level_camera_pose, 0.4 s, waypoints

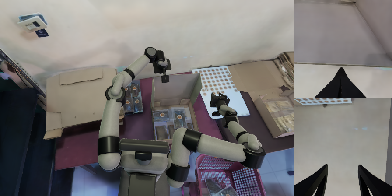R 448 964 609, 2 34 94, -100 0 2, 44. L 90 879 718, -4 98 22, -98 0 -18, 0. Camera 1263, 1 86 52, 100 -1 0
R612741402502534594400500502044 L522720430496598522402500482000

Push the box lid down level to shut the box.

L523721429497598522402500482000
